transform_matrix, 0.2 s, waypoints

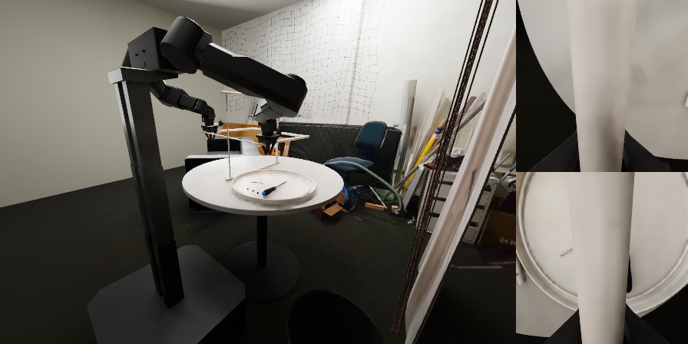R 384 -236 191, 10 3 -99, 1 -100 -3, 20. L 376 236 211, 8 3 -100, 2 -100 -3, 23. Camera -384 -854 409, 71 63 -31, 67 -75 0
right matrix: 0.995 0.008 0.101 0.384 0.005 -1.000 0.026 -0.236 0.101 -0.025 -0.995 0.191; gripper: 0.020
left matrix: 0.997 0.015 0.075 0.376 0.013 -0.999 0.029 0.236 0.076 -0.028 -0.997 0.211; gripper: 0.023

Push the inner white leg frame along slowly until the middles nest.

right matrix: 0.999 -0.010 0.046 0.366 -0.011 -1.000 0.011 -0.242 0.046 -0.011 -0.999 0.160; gripper: 0.019
left matrix: 0.999 0.015 0.034 0.361 0.013 -0.998 0.061 0.241 0.035 -0.060 -0.998 0.198; gripper: 0.024
